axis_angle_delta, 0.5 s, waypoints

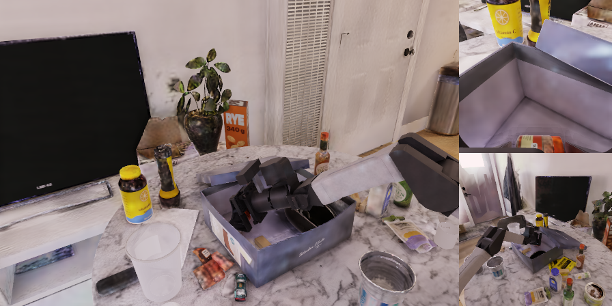R 678 123 29, 84 28 -47, 31 -95 -1, 68. Camera 181 599 586, 66 -60 -45, -69 -72 -4

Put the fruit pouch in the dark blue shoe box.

position: 0.1 0.2 0.8; rotation: -0.25 -0.81 0.53 0.9; gripper: 7.2
